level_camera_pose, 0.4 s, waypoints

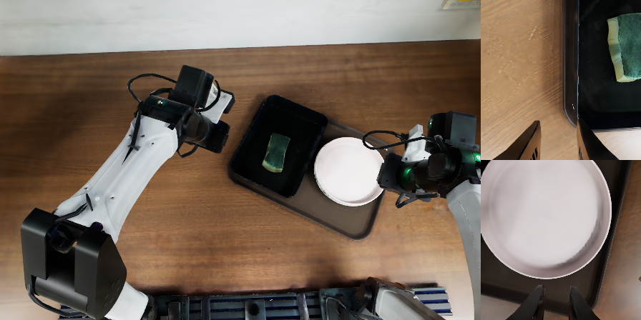R 314 637 198, -6 97 25, 94 14 -31, 18. L -55 646 305, 30 92 27, 89 -16 -42, 26. Camera 790, 0 93 36, 100 0 0
R578659300494597525594514469018 L486662326530592527589484458026

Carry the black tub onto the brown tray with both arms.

R581656300493596528595516471019 L486658326531590530588485456026
